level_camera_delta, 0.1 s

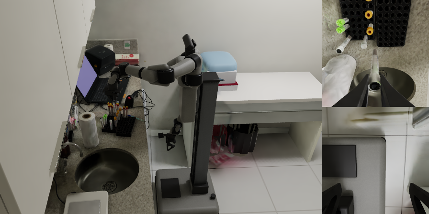R 56 1650 1853, -30 95 -2, -7 0 100, 89. L -280 998 1514, -1 100 -5, 99 0 -15, 15. Base. Camera 1224, 0 56 83, 100 0 0

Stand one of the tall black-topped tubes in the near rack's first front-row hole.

R500500500 L538498482500500501494
